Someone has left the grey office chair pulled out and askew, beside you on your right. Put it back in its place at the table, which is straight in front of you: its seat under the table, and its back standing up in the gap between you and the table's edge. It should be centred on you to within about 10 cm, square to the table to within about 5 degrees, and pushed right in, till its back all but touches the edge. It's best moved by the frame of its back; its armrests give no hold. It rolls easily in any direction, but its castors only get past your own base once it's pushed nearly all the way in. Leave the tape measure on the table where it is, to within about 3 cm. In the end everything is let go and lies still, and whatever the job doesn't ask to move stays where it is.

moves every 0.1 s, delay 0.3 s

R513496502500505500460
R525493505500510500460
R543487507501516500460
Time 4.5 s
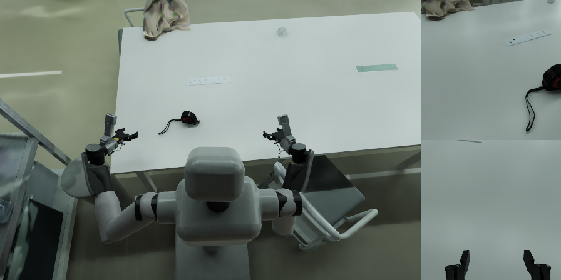C561 R587780419476560577595500530071e584769296 L401776413529556577594498466070e410754287

R554483507501520500467
R564480503501525500479
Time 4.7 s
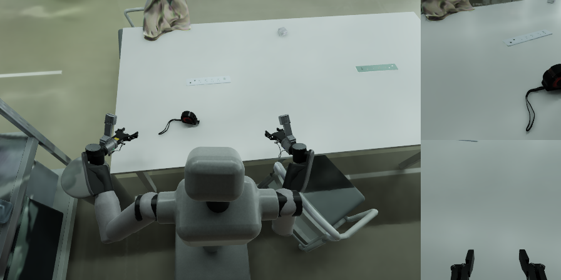C561 R590779419479560577597500526049e584769297 L401776413529556577594498466070e410754287

R567478501501526500492
R568477495501526501500
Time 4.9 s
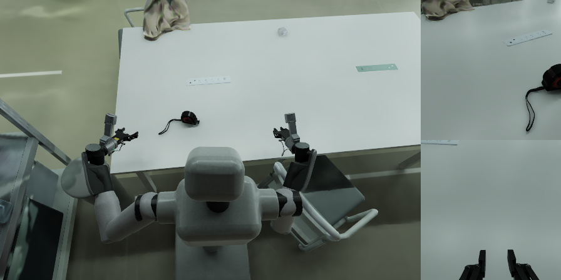C561 R599777421489560579599500514021e583770299 L401776413529556577594498466070e410754287

R568477490501527501500
R566477484501527500500e474496547
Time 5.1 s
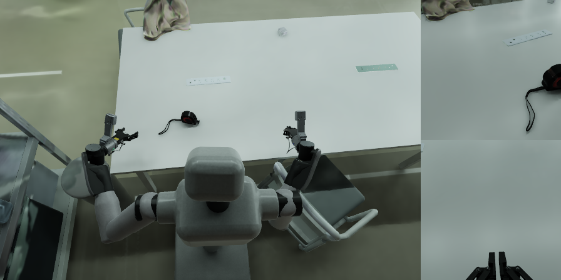C561 R612773421504560580600499496004e581770304 L401776413529556577594498466070e410754287

R562477481502527501500
R557477478503527503500
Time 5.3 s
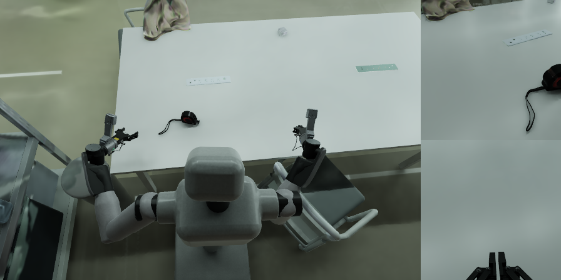C561 R627769420519560577597499477003e579770310 L401776413529556577594498466070e410754287

R555477474503527502500
R550477469503526501500
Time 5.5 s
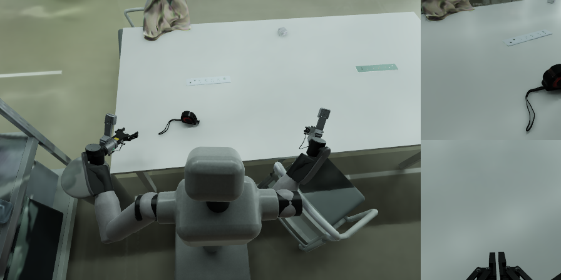C561 R641765416535560571591497458003e575769318 L401776413529556577594498466070e410754287

R548478464503526501500
R544478460503527501500
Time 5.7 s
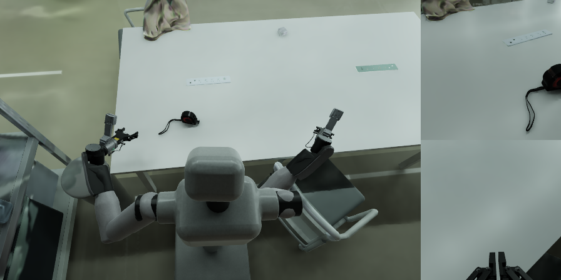C561 R654761410549560563581497441003e569766329 L401776413529556577594498466070e410754287

R541478457502527501500e493466544
R534479455502526501500
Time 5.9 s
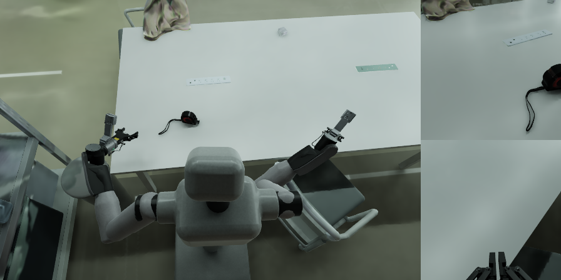C561 R665757403560559554568498427003e566761337 L401776413529556577594498466070e410754287

R530479453503526501500
R525479450502526501500e497456537
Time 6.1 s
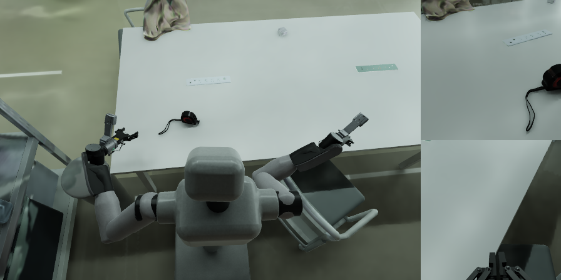C561 R674753394570559541552498414003e565756345 L401776413529556577594498466070e410754287

R521479449502526501500e498451536
R513480450503526501500
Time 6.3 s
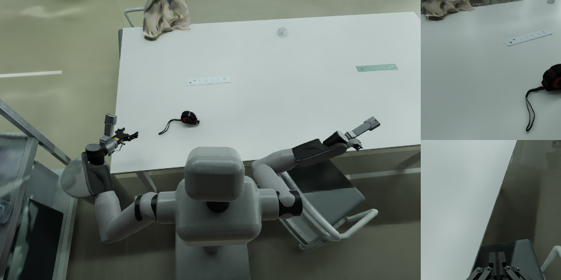C561 R682748384576559527534498406003e564749353 L401776413529556577594498466070e410754287

R509481449502526501500
R505480448502526501500
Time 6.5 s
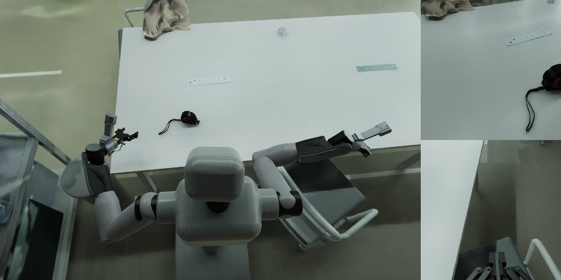C561 R688744372581558511515498401003e563741359 L401776413529556577594498466070e410754287

R501480447502527500500e506454517
R495480448502527500500e505455514
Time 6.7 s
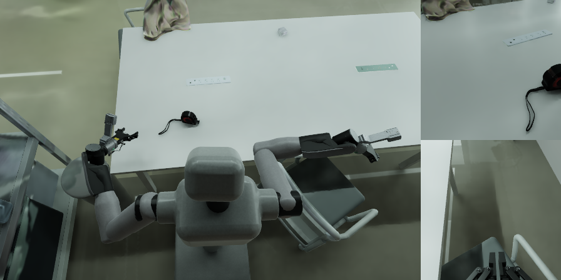C561 R690740361581558496496498400003e563733365 L401776413529556577594498466070e410754287

R490482451503526501500
R488484458502522500500
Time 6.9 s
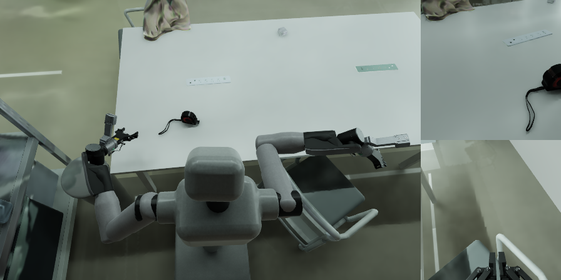C561 R692736349579558480476498403003e565725368 L401776413529556577594498466070e410754287

R487486465502519500500
R490491477501514500500
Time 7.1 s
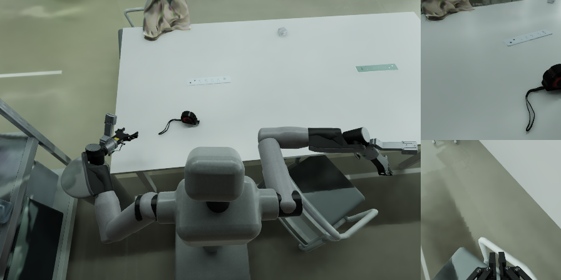C561 R690732338573558465457499410003e566716371 L401776413529556577594498466070e410754287

R493493484501510500500
R497498493501504501500
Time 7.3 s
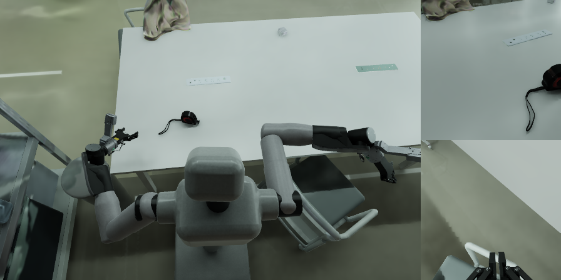C561 R688728329567558454444499417003e567711372 L401776413529556577594498466070e410754287

hold
hold
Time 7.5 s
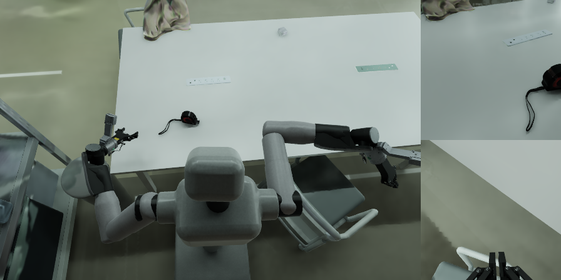C561 R686726325563558448436500423003e568708372 L401776413529556577594498466070e410754287

hold
hold
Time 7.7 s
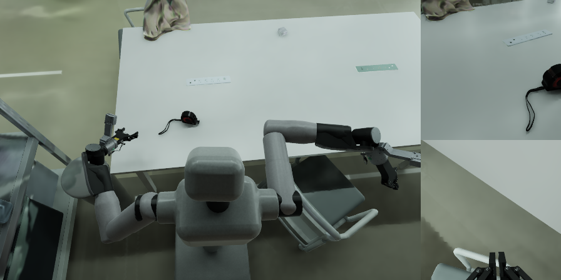C561 R686726323561559447434500425003e569707372 L401776413529556577594498466070e410754287

R493503498503502501521
R486506496507505502521
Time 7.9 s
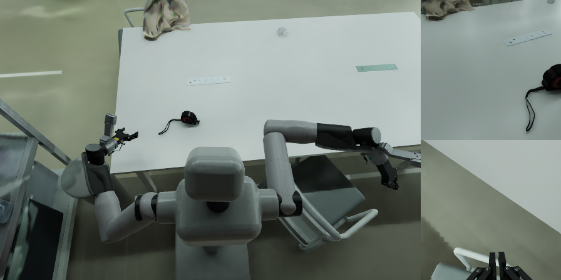C561 R686726323561559447434500425003e569707372 L401776413529556577594498466070e410754287

R476510491512509503514
R470512489516511504500
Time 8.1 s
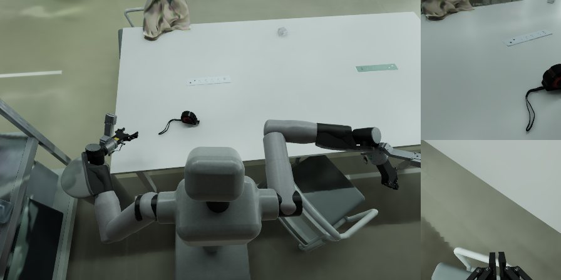C561 R685726323561559447434500425006e569706372 L401776413529556577594498466070e410754287

R465515486518513505500
R464516486520514506500e498472499
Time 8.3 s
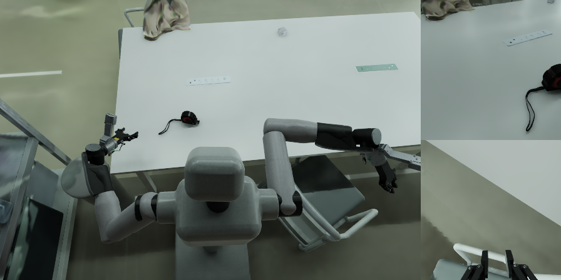C561 R682728322557564448431503428023e568703373 L401776413529556577594498466070e410754287

R464516486520515506500e502472497
R466514484519515505500
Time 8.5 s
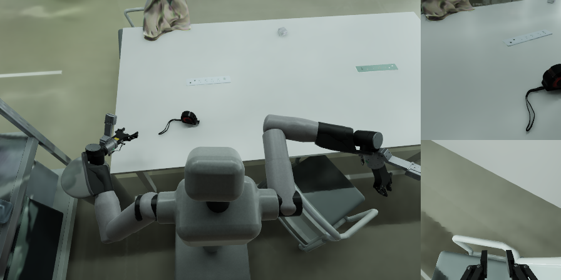C561 R676730319551571451425509434023e567698373 L401776413529556577594498466070e410754287

R467515484520515505500
R467516484520515506500
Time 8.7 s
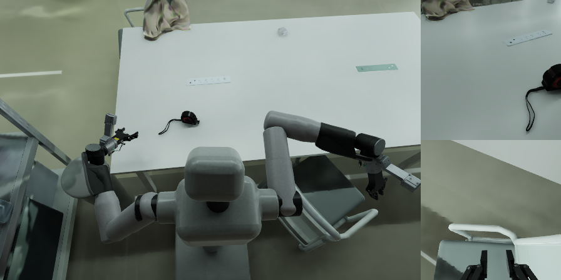C561 R669734317542580457419513444023e566692372 L401776413529556577594498466070e410754287

R468517484520515506500
R469516484520514506500
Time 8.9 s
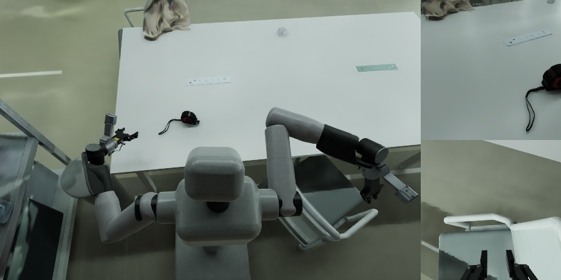C561 R663736313535586464413517454023e567686372 L401776413529556577594498466070e410754287

R469516483521515506500
R471515484521516506500
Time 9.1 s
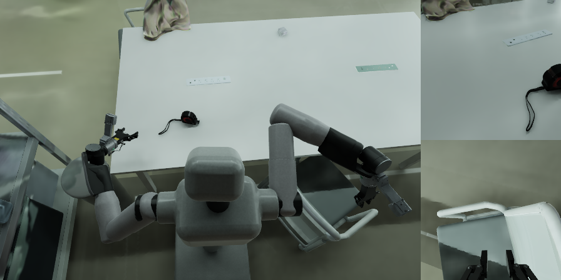C561 R656739310528592473408518465023e570679370 L401776413529556577594498466070e410754287

R475514486518514505500
R479512488515512504500
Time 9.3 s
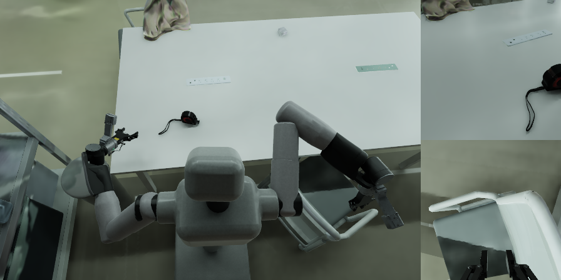C561 R650743307521596484404517476023e574673367 L401776413529556577594498466070e410754287

R485509491511509503500e517474477
R489506493508506502500e512476479
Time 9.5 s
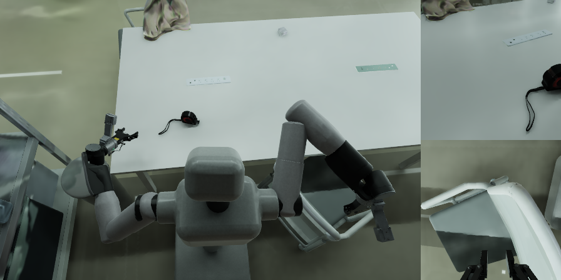C561 R645746304516599495402515489023e580667363 L401776413529556577594498466070e410754287

R496503499505503501500
R498501499
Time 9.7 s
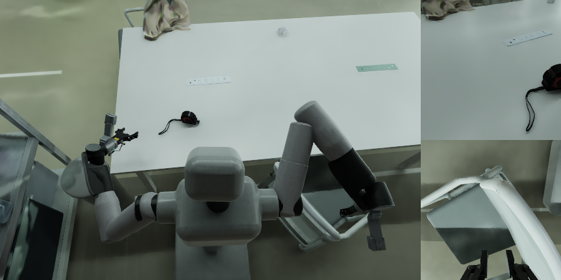C561 R642748301513599502401513497023e584662360 L401776413529556577594498466070e410754287

hold
hold
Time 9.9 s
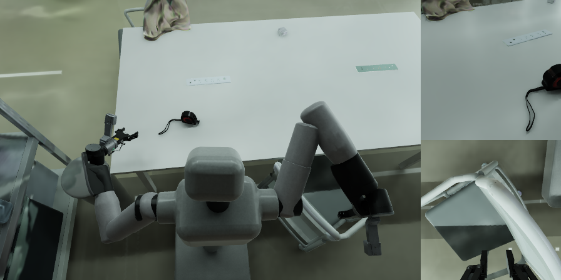C561 R640749300512599507401512500023e586658356 L401776413529556577594498466070e410754287

hold
R501502488
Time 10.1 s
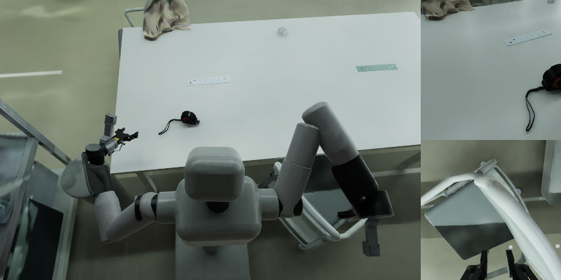C561 R640749300511599507401511501023e587658355 L401776413529556577594498466070e410754287

R502505477
R502512464
R502517457e546509476
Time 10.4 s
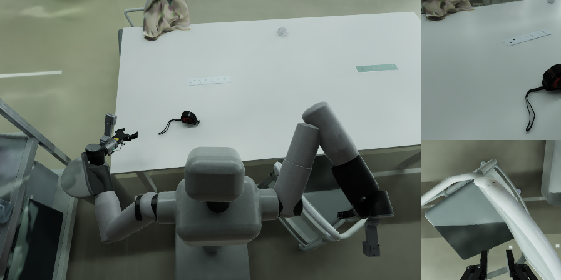C561 R640749299511599508401511501023e588658355 L401776413529556577594498466070e410754287

R501525456e548514473
R502530463
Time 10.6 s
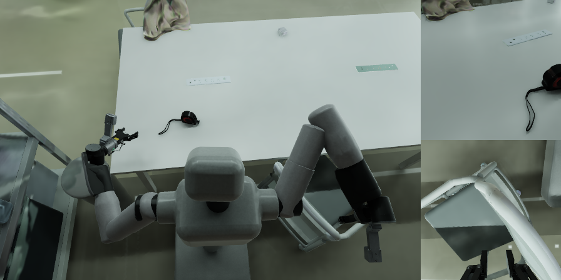C561 R641750295511599508401511500023e594659353 L401776413529556577594498466070e410754287

R499538469
R499543476e533519473
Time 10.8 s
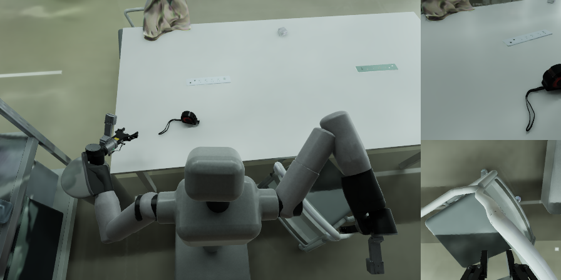C561 R642754286512599507401512500023e603662349 L401776413529556577594498466070e410754287

R498542490e521511479
R499539501
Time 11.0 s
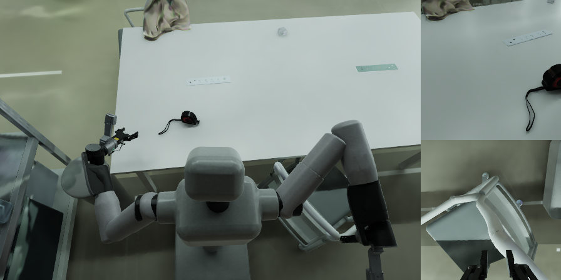C561 R643760278512599507401512501023e612666344 L401776413529556577594498466070e410754287

R500527511
R499516513
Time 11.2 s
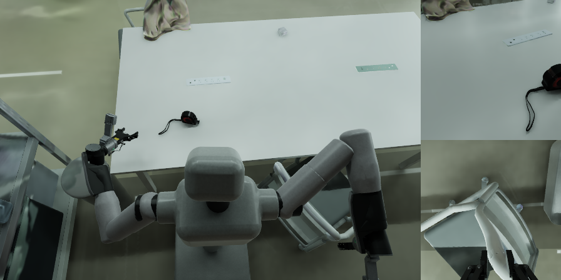C561 R643769274512599507401512501023e618669340 L401776413529556577594498466070e410754287

R500506509e496486494
R499502505e497487493
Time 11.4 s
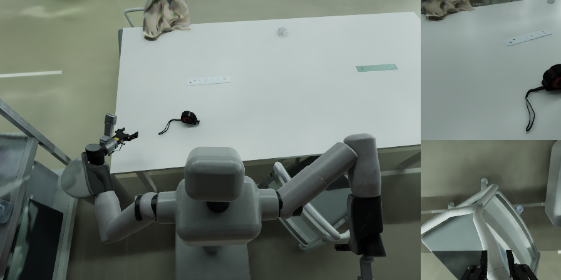C561 R643776275512599507401512502023e620670338 L401776413529556577594498466070e410754287

R501500504
hold
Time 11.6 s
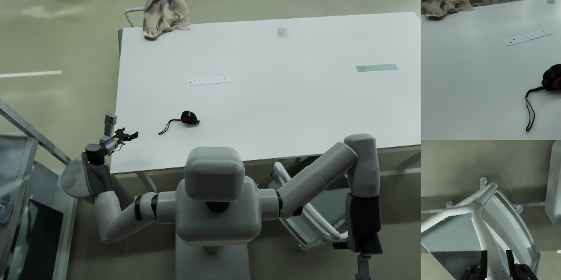C561 R643778276511599507401511501023e620669337 L401776413529556577594498466070e410754287

hold
hold
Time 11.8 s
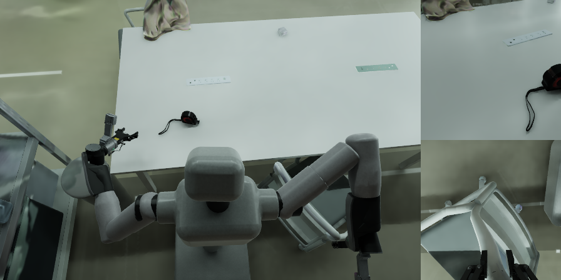C561 R643779277511599507401511501023e620667336 L401776413529556577594498466070e410754287

R500500504
R501500508
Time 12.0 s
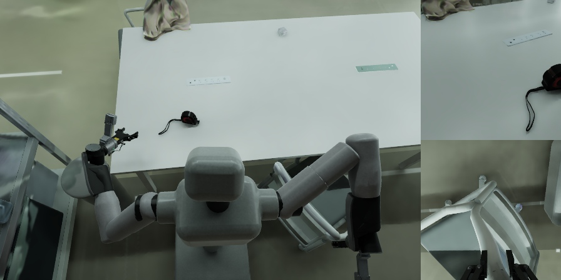C561 R643779278511599508401511501023e619667336 L401776413529556577594498466070e410754287

R501500511
R501501511e492482493
R503501512e492480491
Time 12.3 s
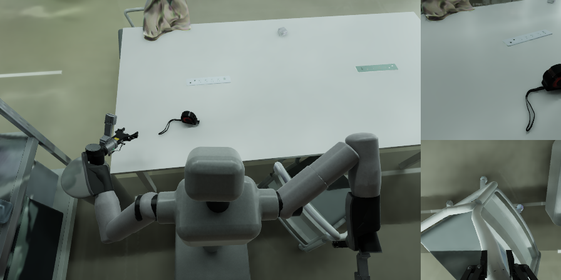C561 R643778278512599507401512502023e619666336 L401776413529556577594498466070e410754287

R506500516
R508500516
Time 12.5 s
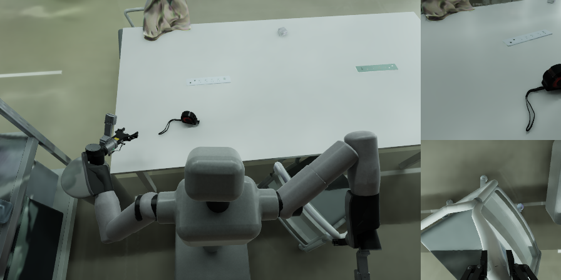C561 R643778279511599506401511502023e618664336 L401776413529556577594498466070e410754287

R512500520
R517500522502497499500
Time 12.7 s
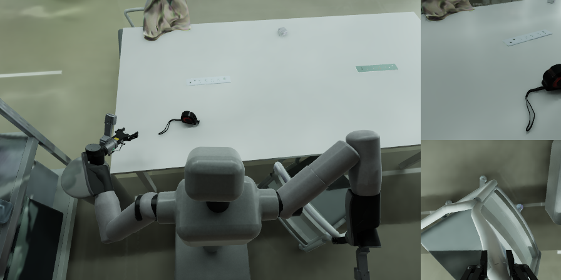C561 R643779281511599506401511502023e616661335 L401776413529556577594498466070e410754287

R520500522502496498500
R523500520502496498500
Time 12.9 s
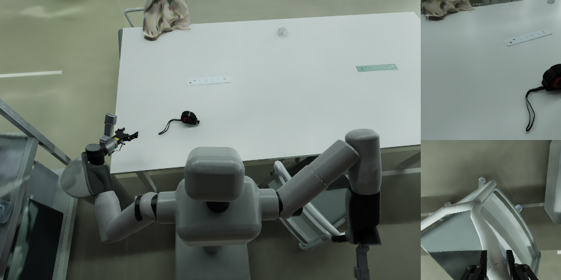C561 R644779283510599505401510503024e615660335 L401776413529556577594498466070e410754287

R525499518501496499500
R527499515501495499500
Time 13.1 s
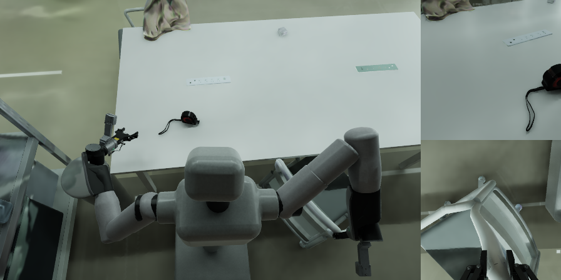C561 R647779286510599506401510501024e614659335 L401776413529556577594498466070e410754287

R528499514501495499500
R529500514501495499500
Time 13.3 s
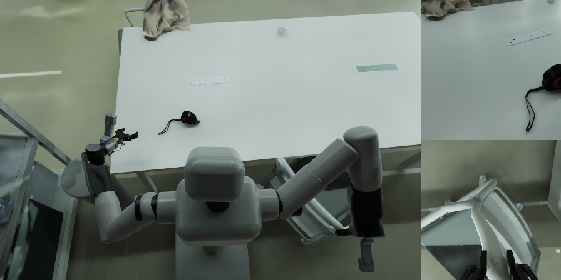C561 R650779289510599507401511500024e614658335 L401776413529556577594498466070e410754287

R528500514500495499500
R528500515499495498500
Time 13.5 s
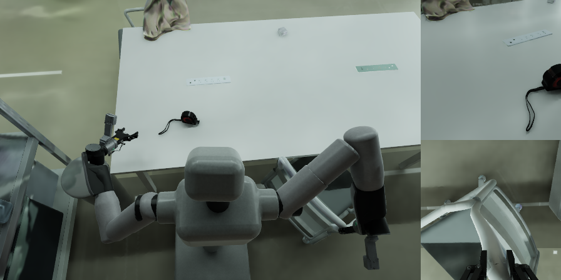C561 R655779291510599507401510497024e614658335 L401776413529556577594498466070e410754287

R527500516499495498500
R527500516500495498500
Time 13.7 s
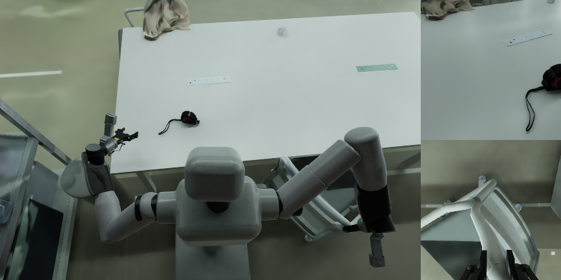C561 R659779293510599507401510494024e615658334 L401776413529556577594498466070e410754287

R527500516500495499500
R527500515499495499500
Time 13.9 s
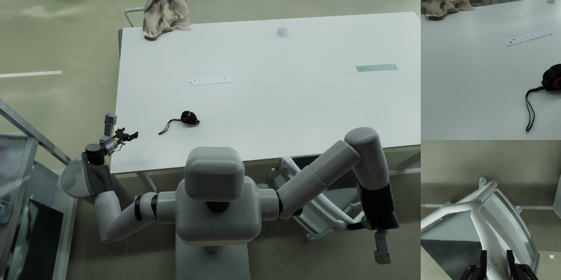C561 R664779295510599505401511491025e615659334 L401776413529556577594498466070e410754287

R527499515499495498500e503509506
R527499517498494498500e503511507
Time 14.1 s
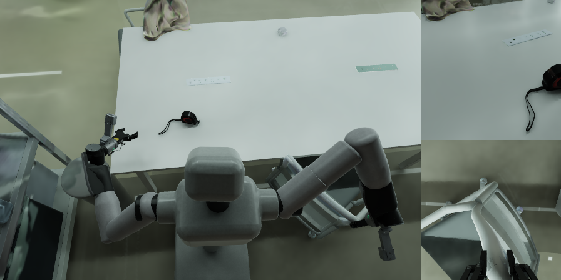C561 R669779298511599505401511488025e616659334 L401776413529556577594498466070e410754287

R529500518497492498500
R531500520498491497500
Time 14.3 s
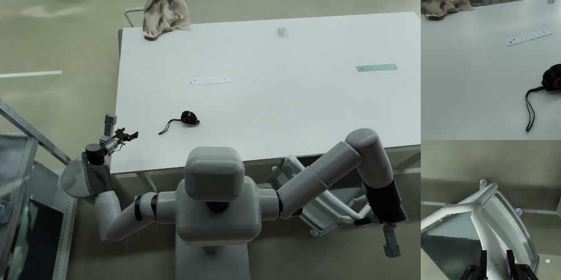C561 R673779300511599504402511485025e617661334 L401776413529556577594498466070e410754287

R532500522498491497500
R532500525498490497500
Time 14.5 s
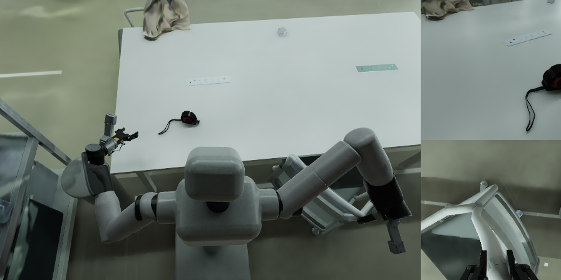C561 R678779303512599503403512481025e617663335 L401776413529556577594498466070e410754287

R533500529498489497500
R533500532498489497500
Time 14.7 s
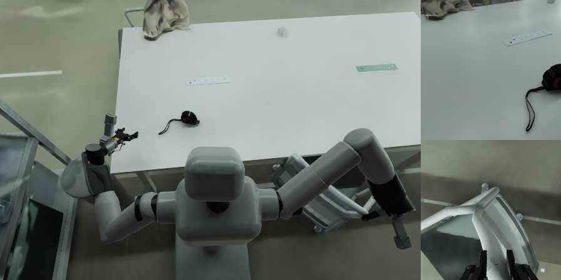C561 R684779306513599501404513475025e618664335 L401776413529556577594498466070e410754287

R533500535498489497500
R532500538499489497500e505518507
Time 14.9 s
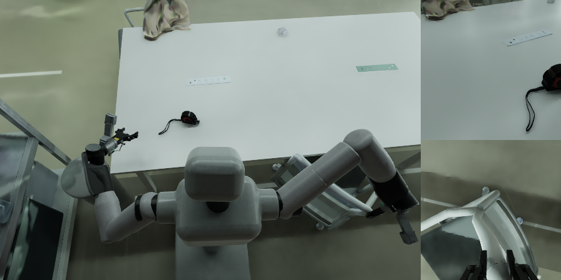C561 R689779309515599499406514469025e619666335 L401776413529556577594498466070e410754287

R531501539499488497500e505519507
R529501539499488497500
